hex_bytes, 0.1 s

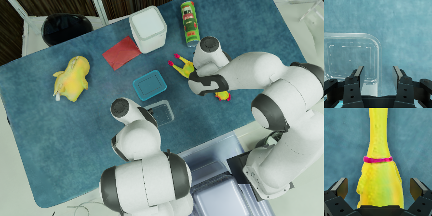R 173 1397 486, 0 100 0, -64 0 -77, 85. L -85 1384 271, 18 98 7, -91 19 -36, 40. Camera 1449, 0 97 23, 100 0 0

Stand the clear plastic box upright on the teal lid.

7FD7FF825800800800000807805816800800800880
